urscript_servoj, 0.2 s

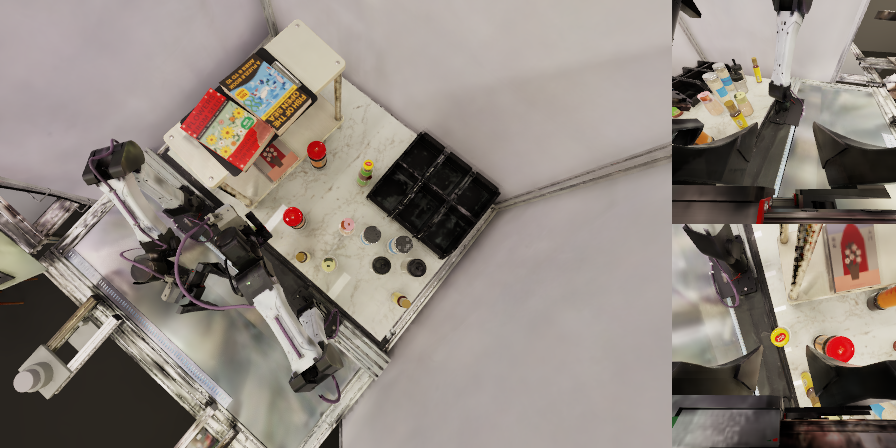R joints 75 70 68 -42 0 0, 83 14 218, 18 70 -69, 97 -25 0, 70. L joints -124 73 34 41 -50 3, -86 -60 234, 28 -96 2, -96 -28 -1, 86. Camera 200 -243 1024, 9 9 -99, 64 -77 -1
servoj([1.3007, 1.2299, 1.1887, -0.7309, 0.0006, 0.0018]) # right
rq_move(48) # right
servoj([-2.1665, 1.2686, 0.5936, 0.7160, -0.8809, 0.0531]) # left
rq_move(0) # left

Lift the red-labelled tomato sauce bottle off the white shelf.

servoj([1.3232, 1.2833, 1.0921, -0.5697, 0.0092, 0.0000]) # right
rq_move(49) # right
